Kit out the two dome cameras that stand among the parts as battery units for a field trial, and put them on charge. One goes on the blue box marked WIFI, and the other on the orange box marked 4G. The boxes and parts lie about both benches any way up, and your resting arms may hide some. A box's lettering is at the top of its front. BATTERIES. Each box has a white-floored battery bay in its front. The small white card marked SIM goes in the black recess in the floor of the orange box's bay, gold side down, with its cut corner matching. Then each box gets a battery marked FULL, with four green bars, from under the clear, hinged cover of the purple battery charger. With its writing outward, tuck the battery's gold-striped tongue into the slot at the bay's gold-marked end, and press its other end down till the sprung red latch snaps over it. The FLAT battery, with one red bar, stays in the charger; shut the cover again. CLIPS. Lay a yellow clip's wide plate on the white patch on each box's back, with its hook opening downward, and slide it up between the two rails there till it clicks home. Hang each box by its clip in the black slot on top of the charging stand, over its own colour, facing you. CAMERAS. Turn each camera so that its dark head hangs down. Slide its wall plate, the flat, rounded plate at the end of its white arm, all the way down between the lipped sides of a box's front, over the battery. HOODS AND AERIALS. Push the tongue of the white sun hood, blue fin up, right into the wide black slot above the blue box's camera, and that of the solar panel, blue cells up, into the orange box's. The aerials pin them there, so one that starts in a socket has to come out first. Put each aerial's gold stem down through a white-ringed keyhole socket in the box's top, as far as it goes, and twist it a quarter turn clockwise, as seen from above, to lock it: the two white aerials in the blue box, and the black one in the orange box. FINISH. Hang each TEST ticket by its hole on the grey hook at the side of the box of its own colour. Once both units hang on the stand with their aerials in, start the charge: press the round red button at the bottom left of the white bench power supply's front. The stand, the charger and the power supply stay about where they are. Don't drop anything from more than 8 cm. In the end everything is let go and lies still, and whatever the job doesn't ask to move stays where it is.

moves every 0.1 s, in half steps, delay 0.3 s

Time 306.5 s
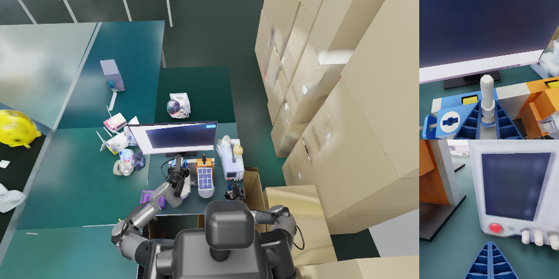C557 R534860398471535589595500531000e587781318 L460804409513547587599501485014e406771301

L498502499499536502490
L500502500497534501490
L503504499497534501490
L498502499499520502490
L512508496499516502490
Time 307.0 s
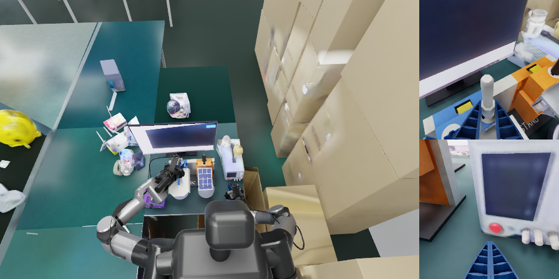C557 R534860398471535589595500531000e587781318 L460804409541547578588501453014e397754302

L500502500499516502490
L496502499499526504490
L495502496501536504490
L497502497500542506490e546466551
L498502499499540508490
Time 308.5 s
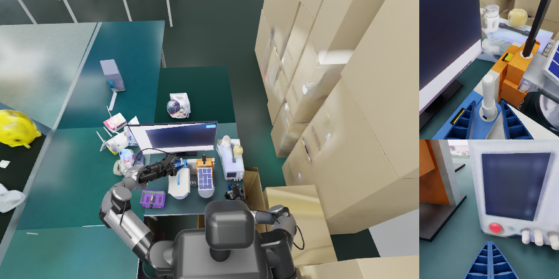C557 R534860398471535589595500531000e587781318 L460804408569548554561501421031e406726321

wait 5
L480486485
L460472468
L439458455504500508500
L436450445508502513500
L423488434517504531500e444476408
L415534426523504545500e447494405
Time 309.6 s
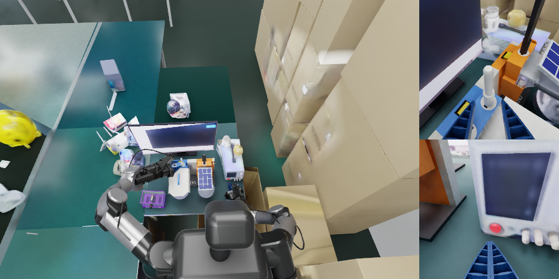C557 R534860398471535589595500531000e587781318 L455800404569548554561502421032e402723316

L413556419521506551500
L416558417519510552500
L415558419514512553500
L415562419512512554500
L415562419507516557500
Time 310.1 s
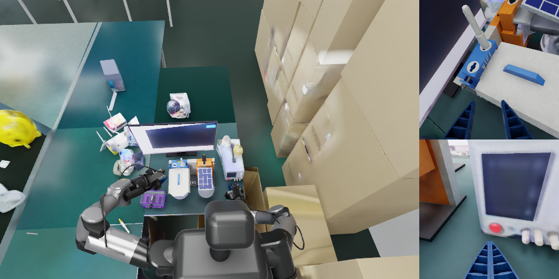C557 R534860398471535589595500531000e587781318 L435804387552560561549537421032e391717296

L416564416503516556500
L415564419500520559500
L416566417498522558500
L417566418493524559500
L417564418489526559500
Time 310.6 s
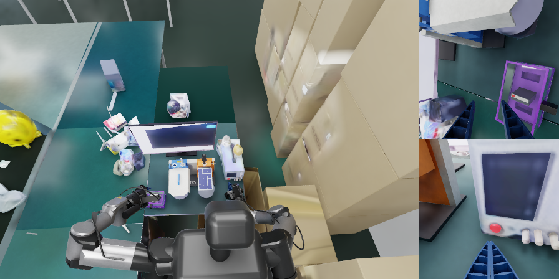C557 R534860398471535589595500531000e587781318 L412819367525575561510560421032e388716283

L420566417484526556500
L425566421482528555500
L423568420476528553500
L425568421472528552500
L424570424471528549500e495556509
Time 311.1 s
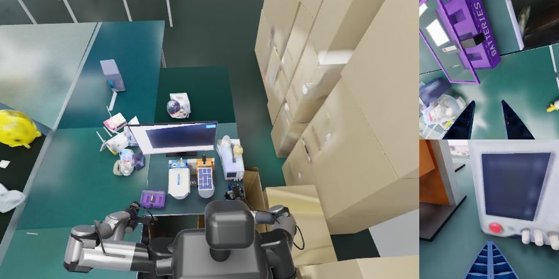C557 R534860398471535589595500531000e587781318 L390835348494585552460546421032e387718281

L428574424469530549500e496568507
L456564450480514527500
L489554477493504508500
L497528495
L500510494
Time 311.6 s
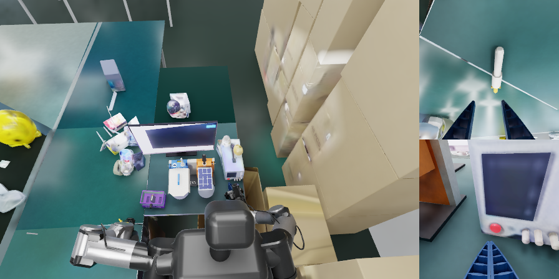C557 R534860398471535589595500531000e587781318 L371853330466587537429502430032e386729285

hold
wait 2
L491510508
L485522514
L487526515
L492524510
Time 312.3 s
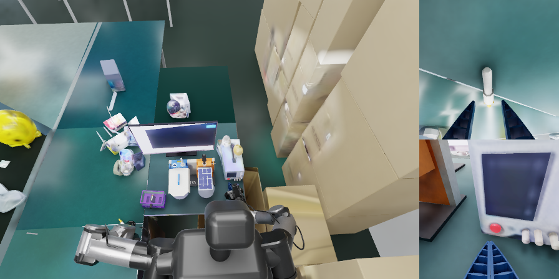C557 R534860398471535589595500531000e587781318 L370858329465586536428500430032e387735287

L494518506
L497514503e501516492
L497510501e499512489
L498510499
L500506500498500499468
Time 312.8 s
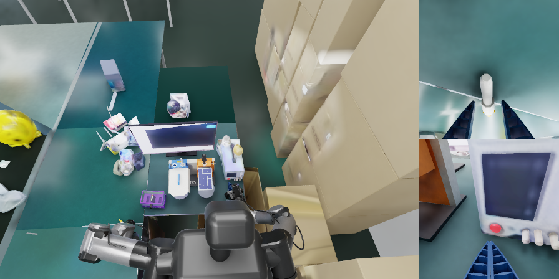C557 R534860398471535589595500531000e587781318 L367863332465586536428500431032e388740289

L502502501499500497468
L502500501501500498482
L501500498500500500487
L501500498500500500487
L501502498498500499487
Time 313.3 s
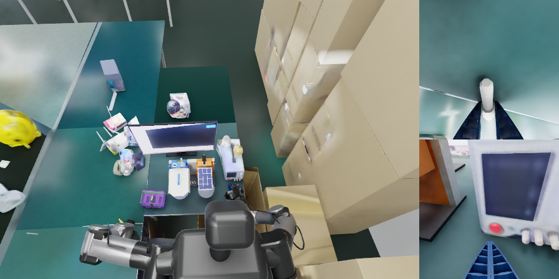C557 R534860398471535589595500531000e587781318 L367864332465587536428500430014e388741288

hold
hold
hold
hold
L501470498
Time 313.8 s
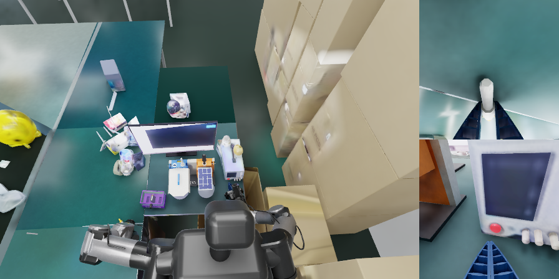C557 R534860398471535589595500531000e587781318 L367864332465587536428500430014e388740288

L501440498
L506406515504494495490
L517388525508488488490
L544400550515472473490
L565422570519458460490
L579432585524456453490
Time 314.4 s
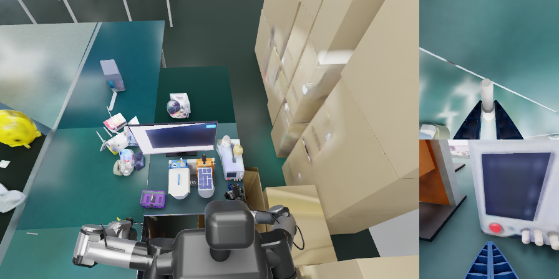C557 R534860398471535589595500531000e587781318 L369851332467588535430502428014e387730285

L574432583523456455490
L575434579523456455490
L577436580523456455490
L576438578523456455490
L576438578523456455490
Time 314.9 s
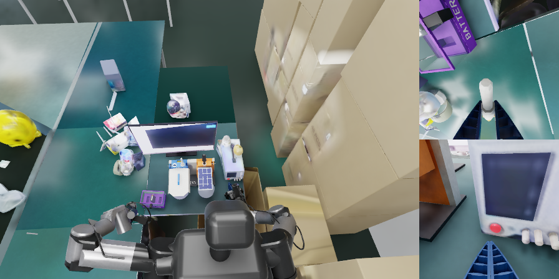C557 R534860398471535589595500531000e587781318 L386833348486590540470535411014e387717282

L574438575521456454490
L576440576521458454490
L580442577521458454490
L581442575521458456490
L579442574523458457490
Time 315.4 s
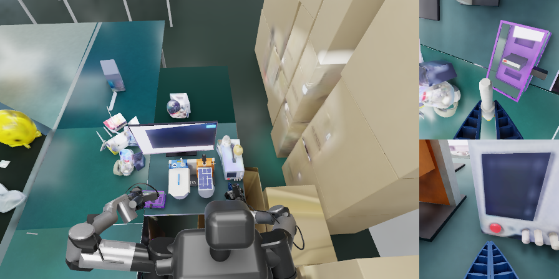C557 R534860398471535589595500531000e587781318 L405818367503583555528553420014e388715283

L577444572523458457490
L578448570521458456490
L579446572521458454490e504564539
L579446572521458454490e508580545
L576450569521456454490
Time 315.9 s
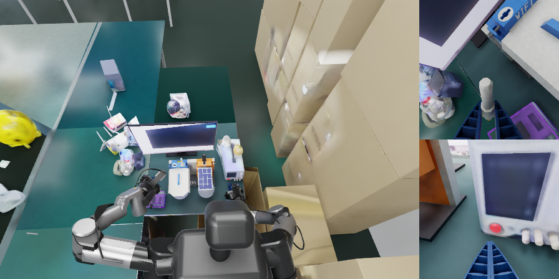C557 R534860398471535589595500531000e587781318 L424804386507568573577543452014e389721290

L578454570521456454490
L580456571522456452490
L550486546516474471490
L523518520508492490490
L499524504
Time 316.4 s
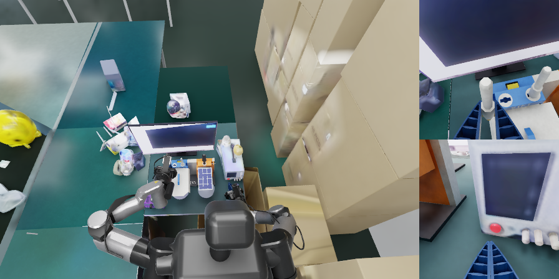C557 R534860398471535589595500531000e587781318 L443793404499552586599510495014e393740303

L500510500
hold
hold
L497502501
L495504503500496500490
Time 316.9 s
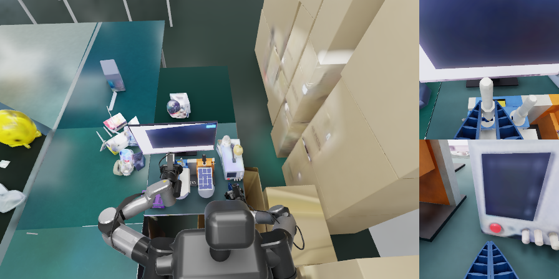C557 R534860398471535589595500531000e587781318 L448794408497547588600501503014e398749308

L497504501
L497504501
L495506503
L497510501
L498510499
L500506500
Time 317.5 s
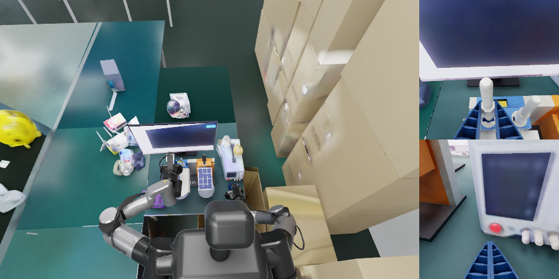C557 R534860398471535589595500531000e587781318 L447795408495547588600501505014e399750308

L500508500
L500510500
L500508500
L498506499
L500508500
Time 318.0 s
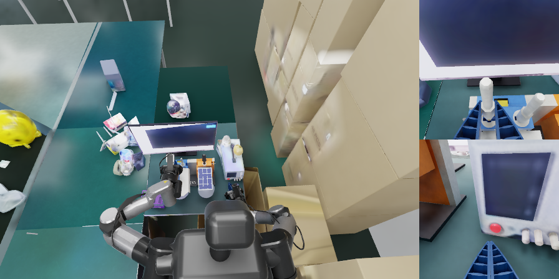C557 R534860398471535589595500531000e587781318 L447797408495547588600501505014e399751308

L500508500
L500508500
L497508501
L498508499
L500508500
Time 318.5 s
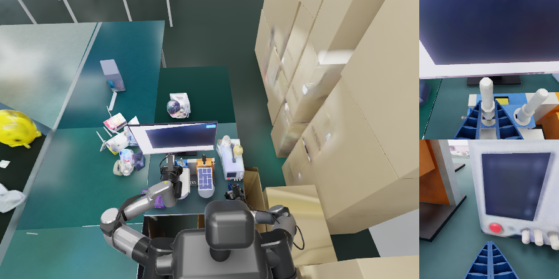C557 R534860398471535589595500531000e587781318 L447799408495547588600501505015e399752308

L500508500
L500508500
L500508500
L500508500
L500506500
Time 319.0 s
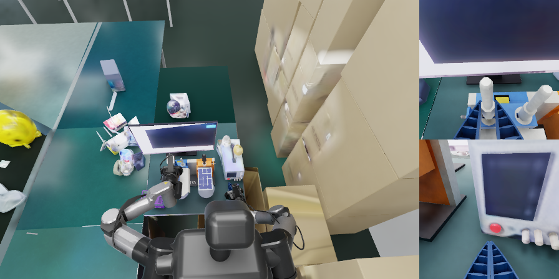C557 R534860398471535589595500531000e587781318 L447801408495547588600501505015e399753308

L500506500
L500508500
L498508499
L498508499
L499508502
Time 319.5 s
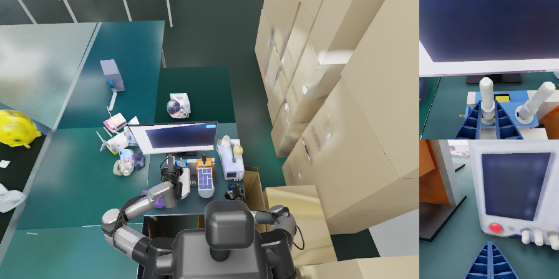C557 R534860398471535589595500531000e587781318 L447802408495547588600501505015e400754308

L500508500
L500506500
L500506500
L500508500
L500510500
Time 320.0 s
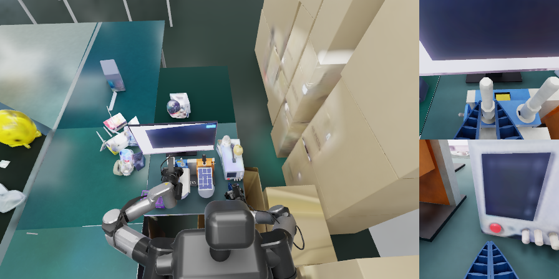C557 R534860398471535589595500531000e587781318 L447804409495547588600501505015e400755307

L500500500
L500500500
hold
hold
hold
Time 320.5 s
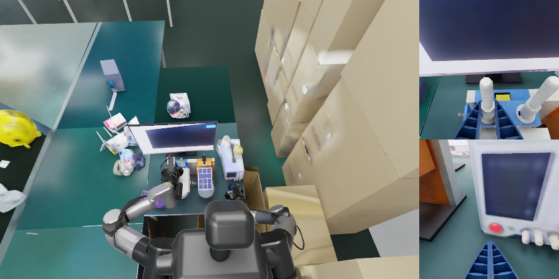C557 R534860398471535589595500531000e587781318 L447804409495547588600501505015e400755307

L500502500502514501490
L500502500502530501490
L501502498499536502490
L499504497499536502490
L499504497499534502490
L499502497499534502490
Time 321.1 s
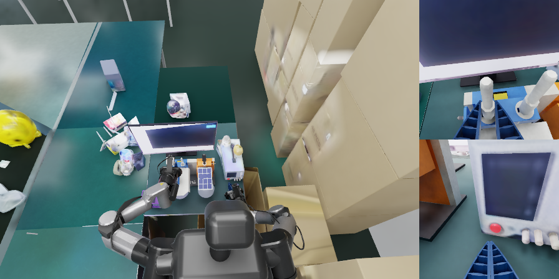C557 R534860398471535589595500531000e587781318 L448804409507546588600501491015e397751304

L499504497497536501490
L499504497497536501490
L499502497499534502490
L499502497499534502490
L499504497499534502490
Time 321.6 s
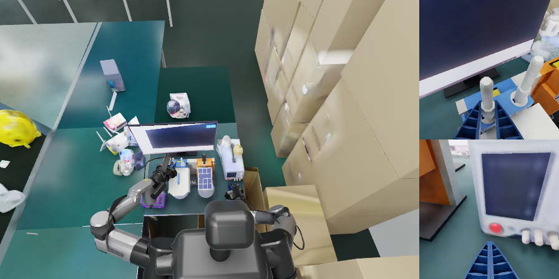C557 R534860398471535589595500531000e587781318 L448804409535547581591502459015e393741302

L499504497499536502490
L501504498499522502490
L500504500499506502490
hold
hold
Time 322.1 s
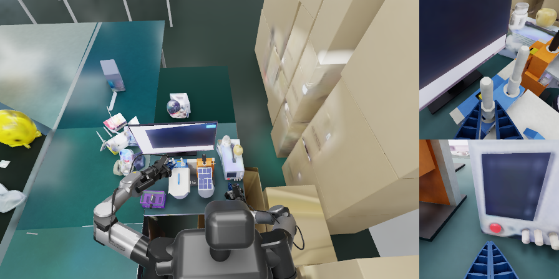C557 R534860398471535589595500531000e587781318 L448804409557547567575503434014e395734308

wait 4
L499502497500500500515
L499502497500500500515
L501502498500500500512
hold
L502496501
L499496502
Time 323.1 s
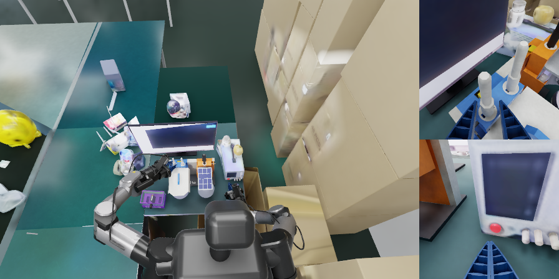C557 R534860398471535589595500531000e587781318 L448805408558548566574503433027e395734308

hold
L499498502500486500500
L499498502500474500500
L503500497499462497500
L499500497499450496500
L504500495499446496500
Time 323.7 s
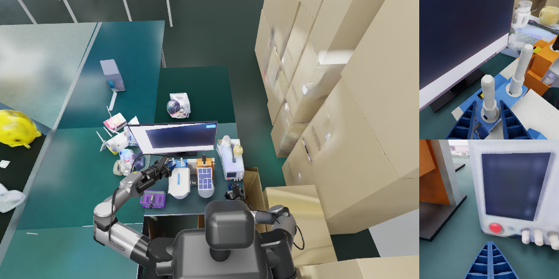C557 R534860398471535589595500531000e587781318 L448804409553548570579504438028e395735307

L504502495499446496500
L505500497501448496500
L507500498501448496500
L509498499501462496500
L511498499501478496500
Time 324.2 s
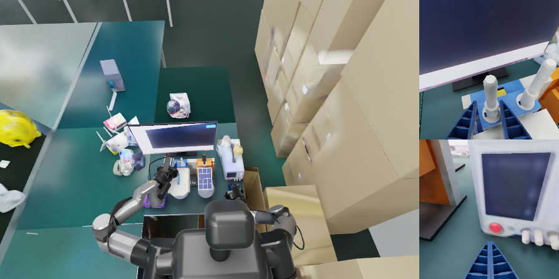C557 R534860398471535589595500531000e587781318 L447805409516547587598503480028e394750301

L501496503501490498472
L504498501500498500472
L500498500500498500486
L502500501500500500487
L502500501500500500487
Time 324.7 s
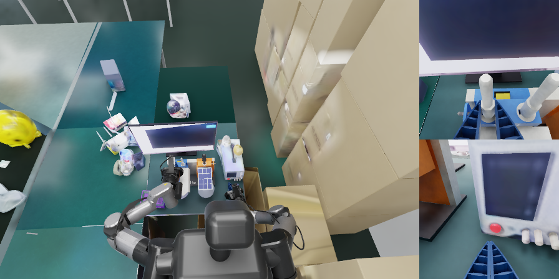C557 R534860398471535589595500531000e587781318 L447805409495547588600501505015e401760305

L502500501500500500487
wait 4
L500500500500516500490
L500500500500532500490
L499500497500536500490
L499500497499536502490
L499500497499536502490
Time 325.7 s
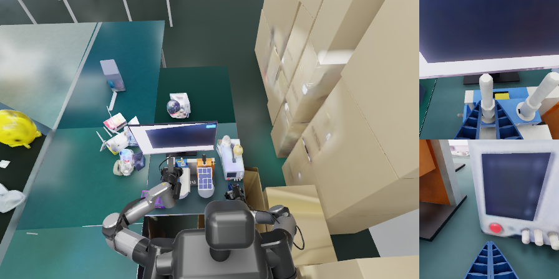C557 R534860398471535589595500531000e587781318 L448804409502547588600501497014e399758304

L499500497500536500490
L499500497500536500490
L499500497499536502490
L499500497499536502490
L499500497499536502490
